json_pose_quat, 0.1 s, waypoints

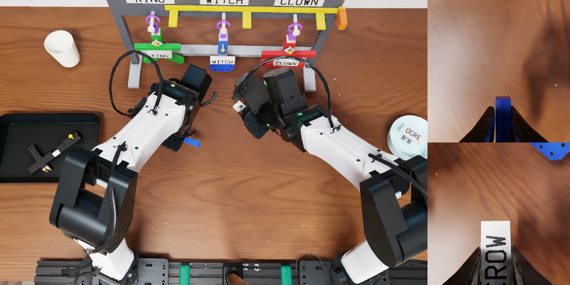R 381 -31 85, 43 46 -78, 72 -69 -1, 22. L 326 153 76, 14 22 -97, 92 -40 4, 11. Camera 10 43 892, 34 1 -94, 1 -100 0
{"right": {"position": [0.381, -0.031, 0.085], "rotation": [0.134, -0.869, -0.367, -0.305], "gripper": 0.022}, "left": {"position": [0.326, 0.153, 0.076], "rotation": [0.053, -0.828, -0.545, -0.119], "gripper": 0.011}}

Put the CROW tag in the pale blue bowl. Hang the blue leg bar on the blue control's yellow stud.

{"right": {"position": [0.373, -0.049, 0.094], "rotation": [0.128, -0.870, -0.361, -0.311], "gripper": 0.006}, "left": {"position": [0.339, 0.142, 0.070], "rotation": [0.042, -0.814, -0.572, -0.094], "gripper": 0.000}}
